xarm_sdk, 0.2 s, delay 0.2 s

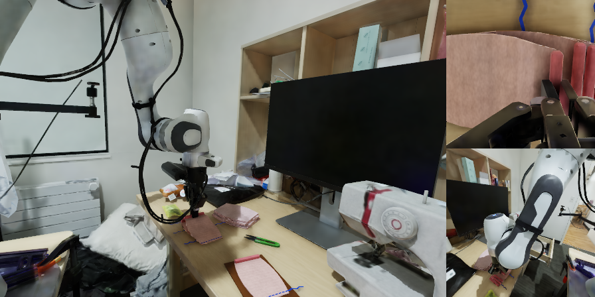R 493 161 44, -1 0 -100, -5 100 0, 8. Camera 206 -477 374, 52 84 -15, 85 -52 3
arm.set_servo_cartesian([492.9, 161.3, 43.6, 179.9, -0.6, -177.3])
arm.set_gripper_position(80)

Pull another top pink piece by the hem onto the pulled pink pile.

arm.set_servo_cartesian([492.3, 188.1, 40.1, 180.2, -0.3, -177.4])
arm.set_gripper_position(3)
